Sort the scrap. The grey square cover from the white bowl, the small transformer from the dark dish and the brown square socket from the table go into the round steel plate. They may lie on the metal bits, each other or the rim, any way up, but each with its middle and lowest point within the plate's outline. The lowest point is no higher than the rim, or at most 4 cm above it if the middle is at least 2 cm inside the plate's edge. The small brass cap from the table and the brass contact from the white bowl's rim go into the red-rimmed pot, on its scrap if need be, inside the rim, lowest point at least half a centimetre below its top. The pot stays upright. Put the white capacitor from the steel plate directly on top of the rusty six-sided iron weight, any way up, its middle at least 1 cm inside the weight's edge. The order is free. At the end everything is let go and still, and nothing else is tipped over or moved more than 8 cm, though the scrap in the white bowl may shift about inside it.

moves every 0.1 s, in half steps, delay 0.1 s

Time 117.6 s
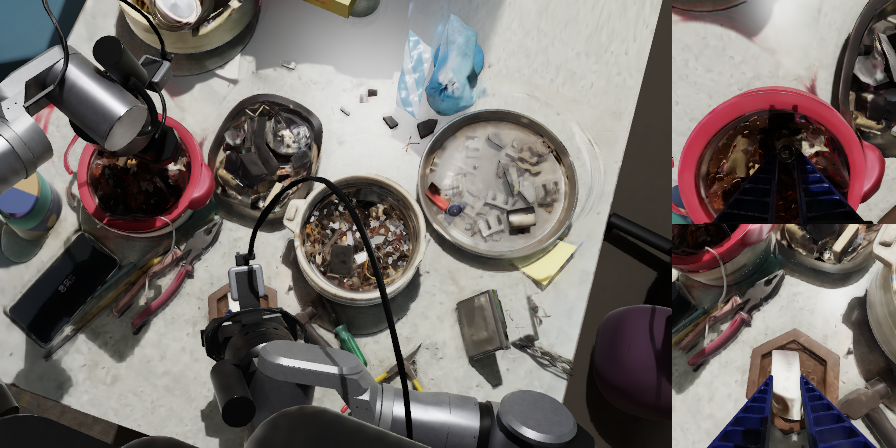C575 R467769290470581551595521522028e551705242 L434768348506599516594500467019e400672287

hold
R498498502
R498498502
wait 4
R500500500500498500519 L500500500500500500514
R500500500500498500519 L500500500500500500511
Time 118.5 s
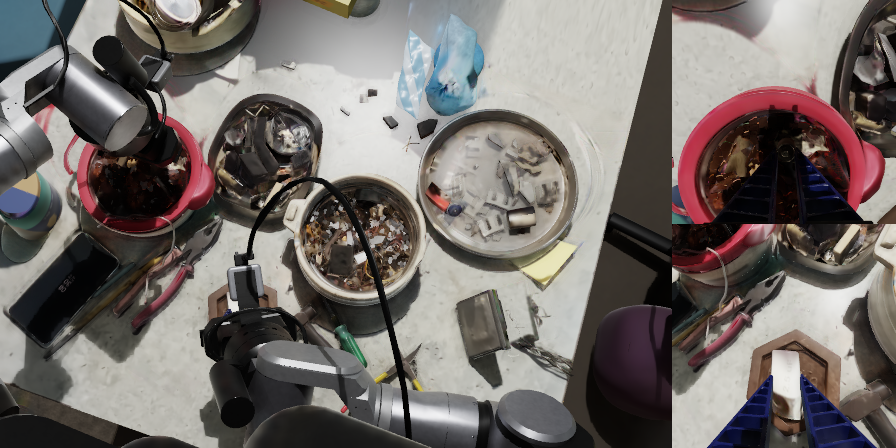C575 R467769290470581551595521522031e550705242 L434768348506599516594500467020e400672287

R502500502500500500511 L500500500500500500506
hold
hold
hold
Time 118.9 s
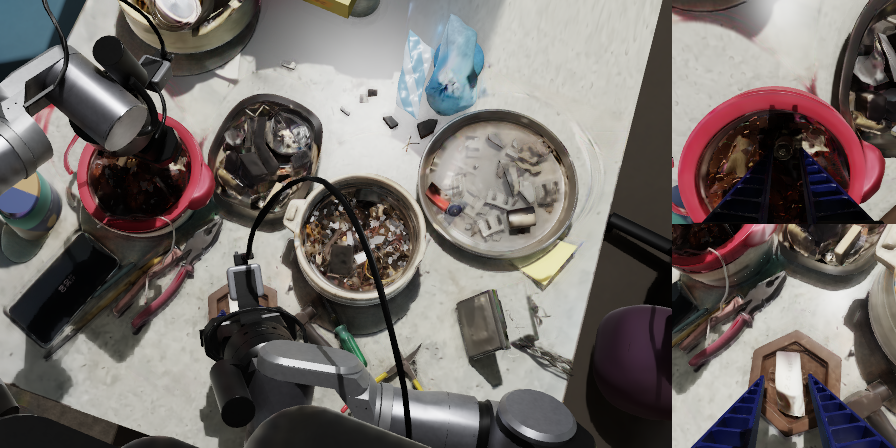C575 R467769291470581551595521523046e551705242 L434768348506599516594500467029e400672287

R505474495 L497470496
R512448487 L496442493
R516448497500496500510 L499428494
R521460504500494500510 L500430492
R525472511501482494505 L501458496
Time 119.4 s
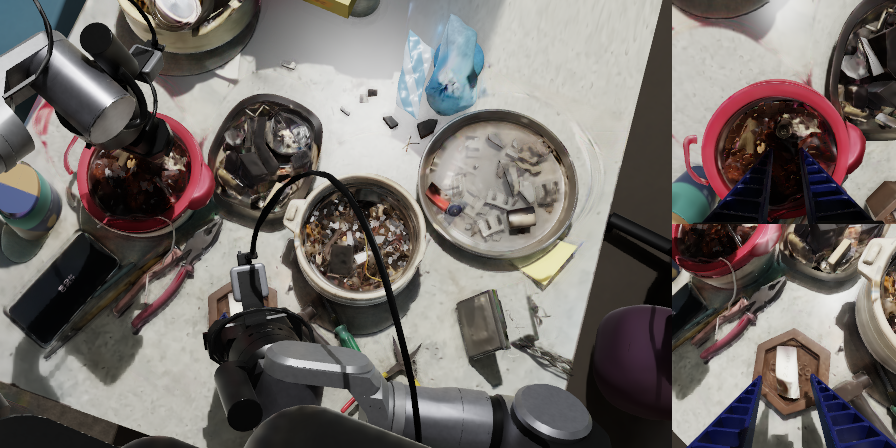C575 R470761289469581550595521524053e554702244 L433757347506599516594500467029e397666286

R519482510498470488500 L502488500
R522486518498468488500e526450537
R524488519498468488500e527448533
R532494524499466486500
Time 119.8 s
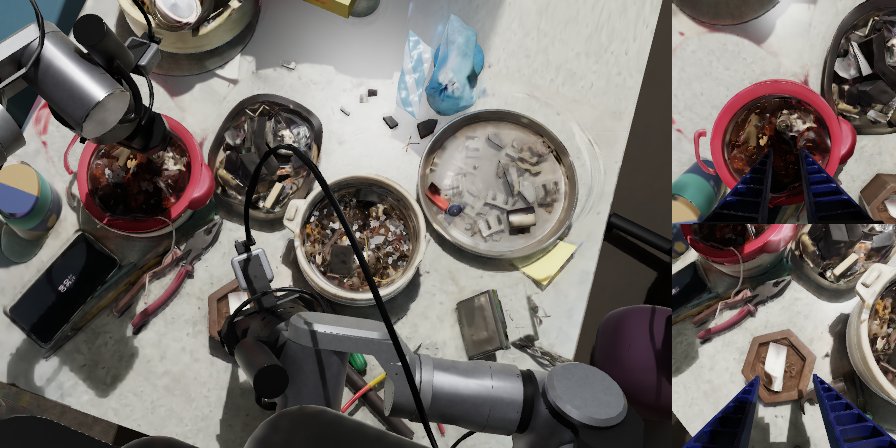C575 R475758290466585540588514545055e560695250 L433753347506598517594500466029e395664286

R530496525500466488500
R534498528497470486500
R530498526497470486500
R530496528500468488500
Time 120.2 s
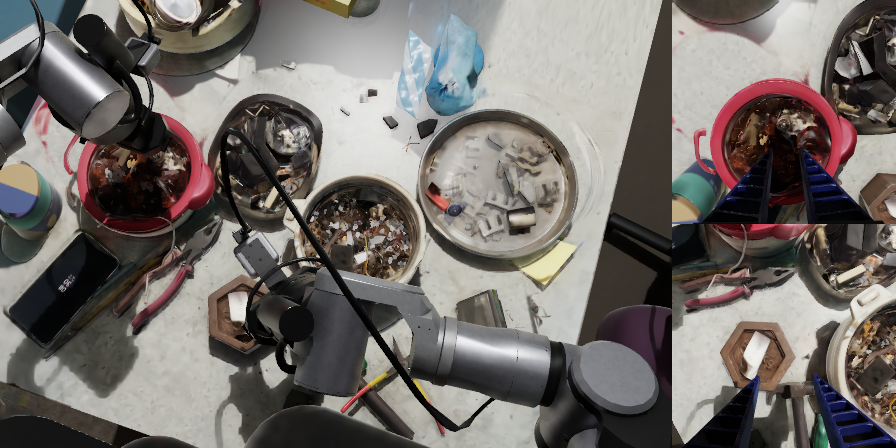C575 R481758294465589529575507566055e564686255 L433753347506598516594500467029e395664286

R534498526498468488500
R534498528497470486500
R532498528497470486500
R530498525497468486500
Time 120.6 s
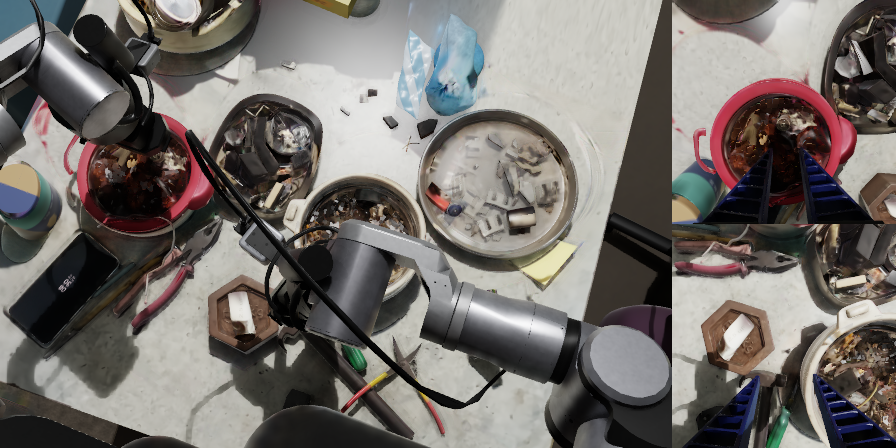C575 R488758298468593518556503583055e564679258 L433753347506598516594500467029e395664286

R529500523498468488500
R527500521498468488500
R527502521497470486500
R522502518497468486500
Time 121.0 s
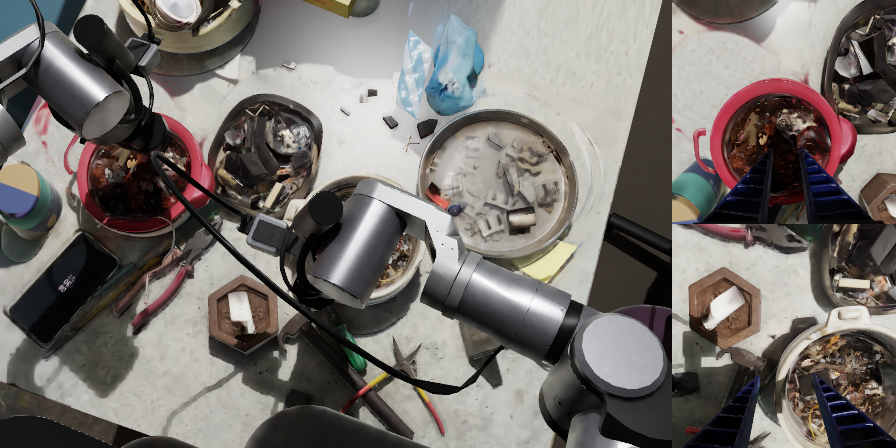C575 R494758303473596509532501595055e561675261 L433753347506598516594500467029e395664286

R522502516497468486500
R526508519498482490500
R529512521499496496500
R523512514
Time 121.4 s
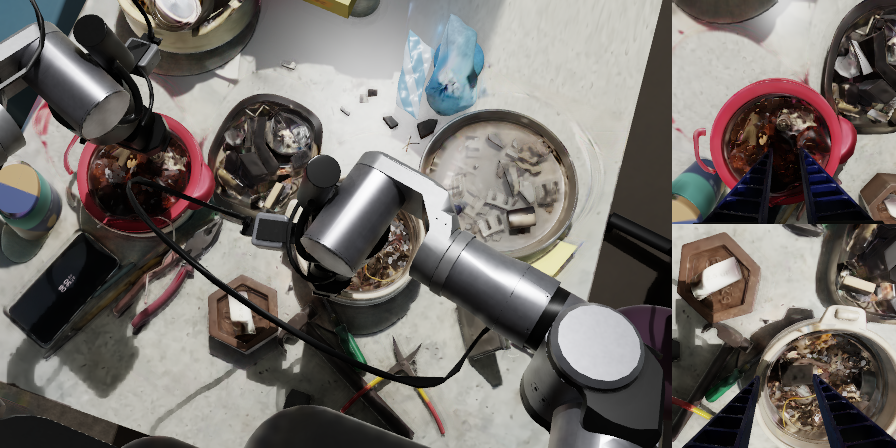C575 R498759306480598503515500599055e556673262 L433753347506598516594500467029e395664286

R514516507
R507518505
R507518503
R505516503
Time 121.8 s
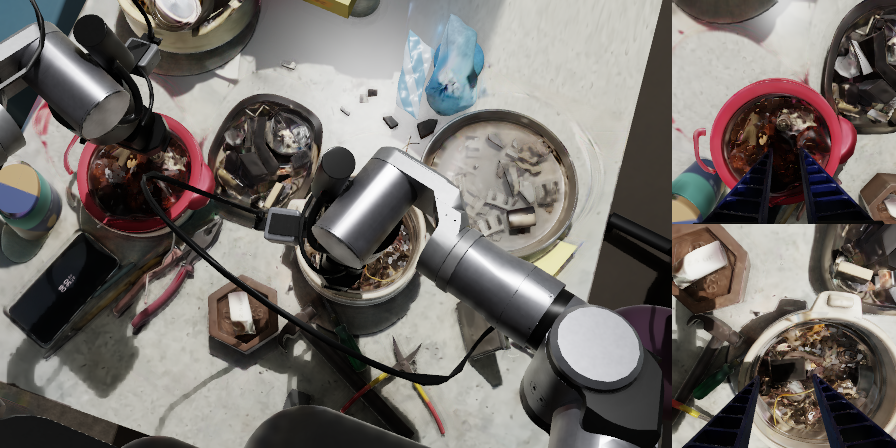C575 R501761308480598503515500599055e557674262 L433753347506598516594500467029e395664286

R505514503
R504514501
R504514501
R504514501
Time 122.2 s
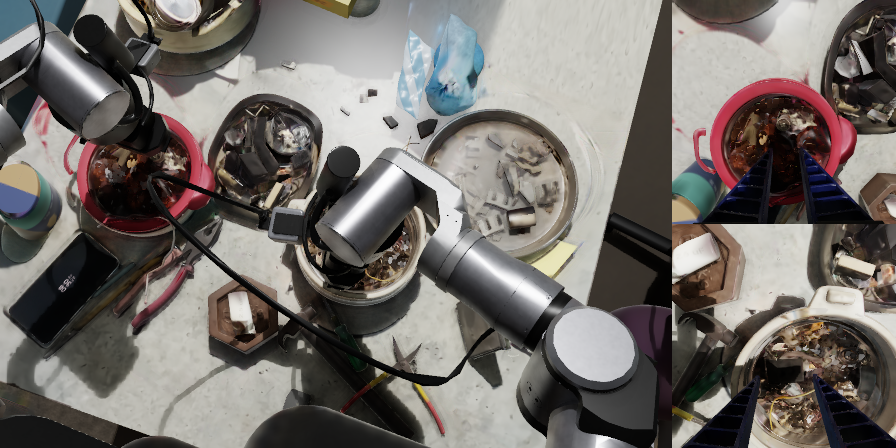C575 R502764309480598503515500599055e556675262 L433753347506598516594500467029e395664286

R502508500
R502504500
hold
hold
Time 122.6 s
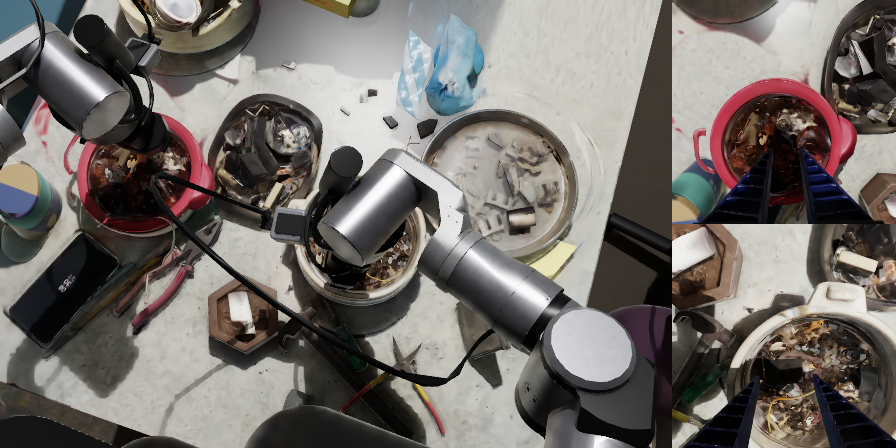C575 R503765309480598503515500599055e556676261 L433753347506598516594500467029e395664286

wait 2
R500512498500494500500
R500518498500490500500
R501518496498492500500
R500512498498494500500
R500512500
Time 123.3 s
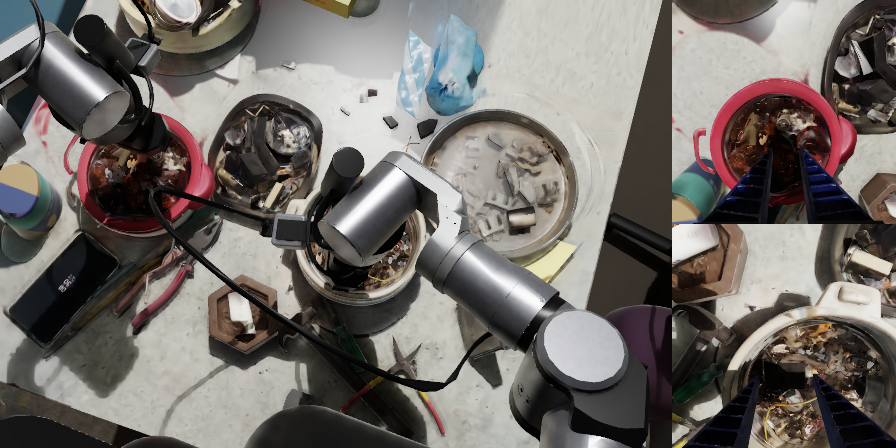C575 R503768309480598501509501600055e555678261 L433753347506598516594500467029e395664286

R498514500
R500514498
R500512498
R500506500500500500491
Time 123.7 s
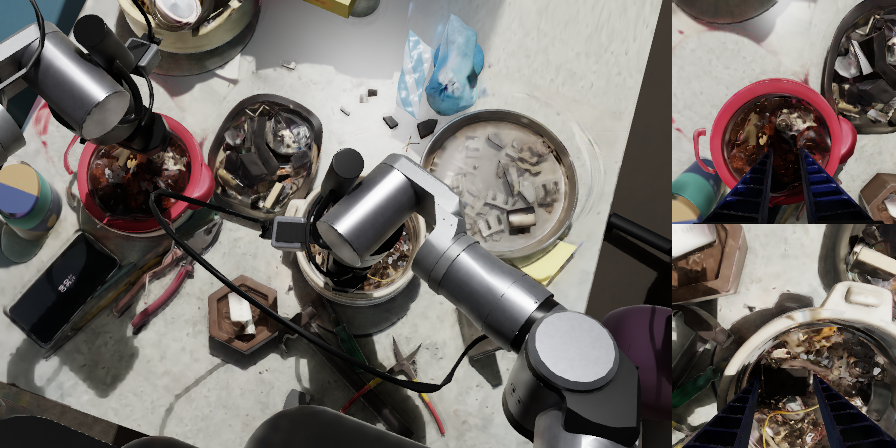C575 R502771309479598501508501600055e553679261 L433753347506598516594500467029e395664286

R500502500500500500491
R502500500500500500482
R500500500500500500482
R500502498500500500485
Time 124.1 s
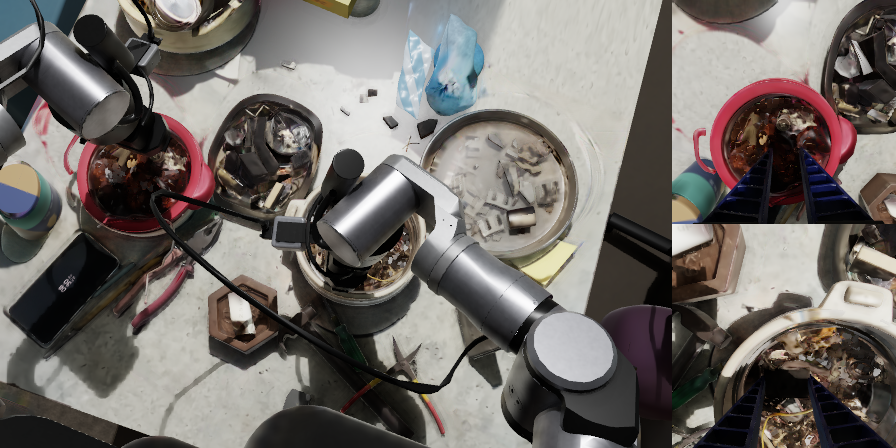C575 R502771309479598501508501600043e553679261 L433753347506598516594500467029e395664286

R500502498500500500491
R500502498500500500491
R502502498500500500491
hold
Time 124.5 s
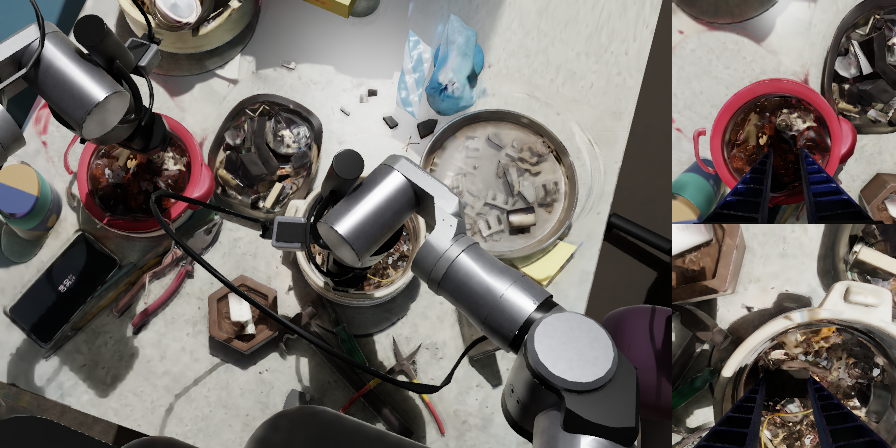C575 R502771309479598501508500600043e553679261 L433753347506598516594500467029e395664286

hold
hold
R501496504
R502490510
R503478514
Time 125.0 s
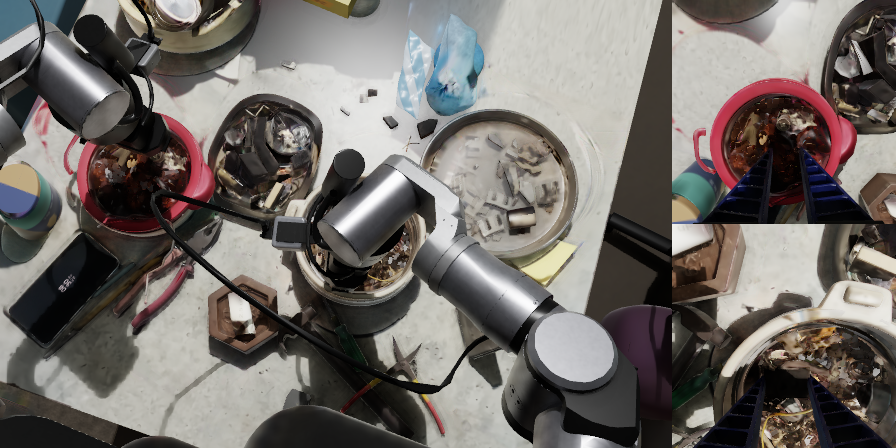C575 R502771309479598501508501600043e553679261 L433753347506598516594500467029e395664286

R504468518
R506446521
R512428520
R508448517
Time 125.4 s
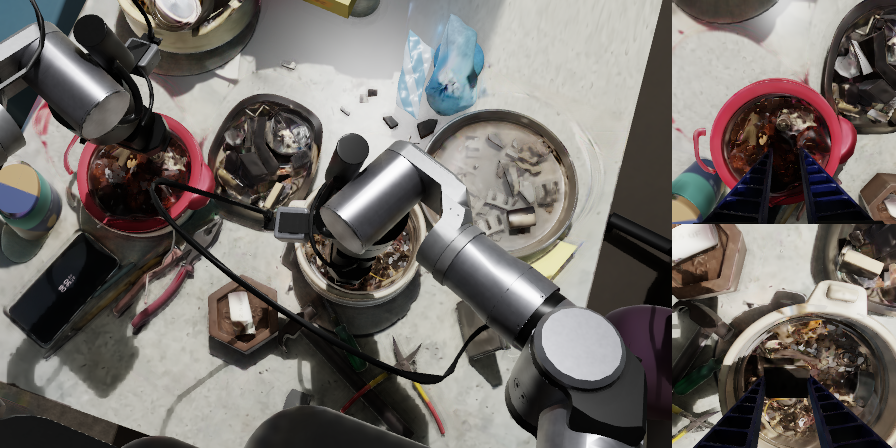C575 R504764311480598500508502600043e554676262 L433753347506598516594500467029e395664286

R514466520504506501490
R528470519502514502490
R542472526504526501490
R542480526505534503490
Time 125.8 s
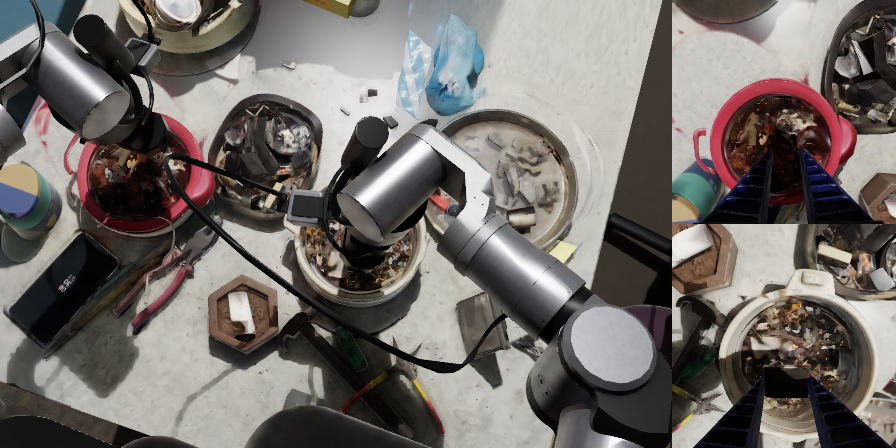C575 R509757314480598503517501599043e559672262 L433753347506598516594500467029e395664286

R546488527505536505490
R553494528505538505490
R555494527505538503490
R555494527505536503490
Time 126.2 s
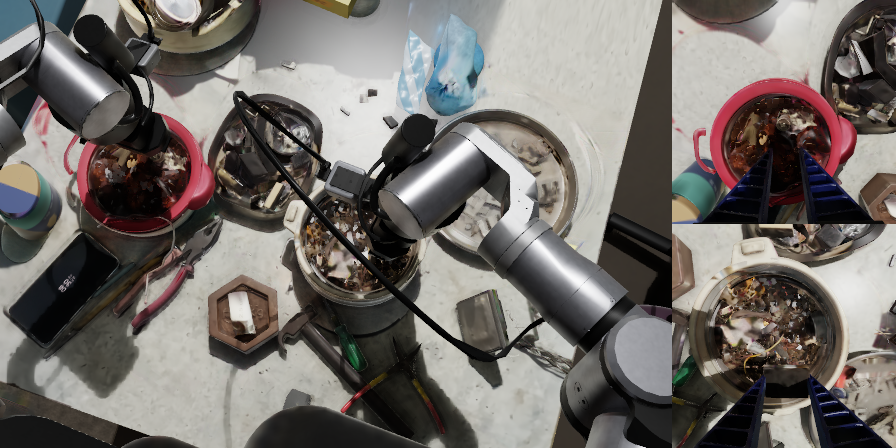C575 R520756318480597511544499590043e567672260 L433753347506598516594500467029e395664286

R553492530505536505490
R557494529505538505490
R557494529505538503490 L521502492503504495500
R557494529505536503490 L544506485508508490500
